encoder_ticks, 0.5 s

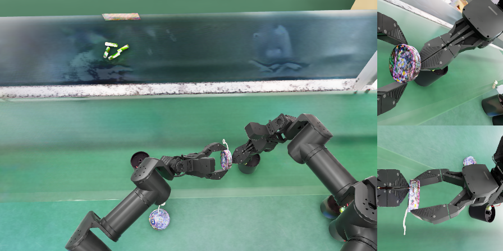R joints -72 -45 79 -67 -28 4 80, 521 -159 95, -18 56 -81, 97 24 -5, 1. L joints -42 20 -52 -87 -10 18 -42, 533 -121 76, 36 -74 -57, -85 -1 -52, 74. Camera 59 23 1210, 48 -1 -88, -3 -100 0
1228,1538,2952,1282,1729,2092,2955,1,1572,2274,1454,1063,1934,2250,1567,74

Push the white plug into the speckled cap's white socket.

1228,1538,2952,1283,1730,2092,2955,0,1568,2267,1450,1071,1933,2249,1570,60
